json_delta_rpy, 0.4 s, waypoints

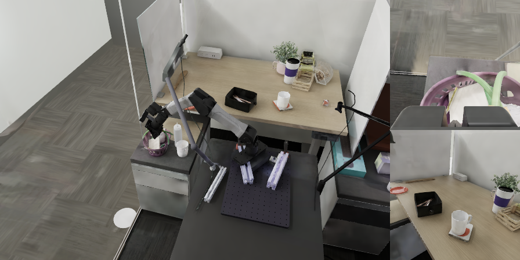R 527 256 130, 43 35 -83, 61 -79 -1, 0. Camera -665 928 1354, 58 -48 -66, -65 -76 -1

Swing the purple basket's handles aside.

{"arm": {"position": {"x": 16.6, "y": -21.1, "z": 26.9}, "rotation": {"roll": 0.5, "pitch": -1.0, "yaw": 0.1}}}
